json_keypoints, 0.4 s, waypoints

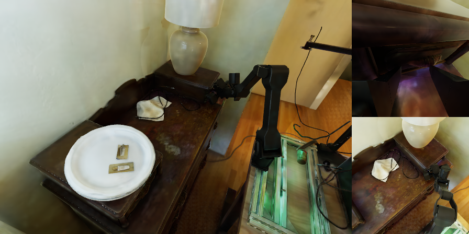R 339 -387 37, 74 -44 -51, -35 -90 26, 49. Camera 162 551 610, 31 -69 -65, -89 -45 6
{"arm": {"points": [249.7, -333.9, 97.4, 350.8, -355.9, 27.7, 326.5, -417.5, 45.7]}}

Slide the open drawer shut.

{"arm": {"points": [228.1, -321.0, 110.5, 329.6, -342.4, 40.9, 305.3, -404.9, 59.4]}}
